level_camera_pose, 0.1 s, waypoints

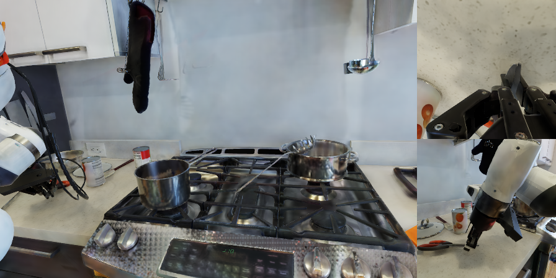R -624 399 882, 3 89 46, -93 20 -32, 13. Camera 428, -2 26 97, 100 8 0
R344600470503589546407520468013

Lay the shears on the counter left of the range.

R341602473500588547408519466000
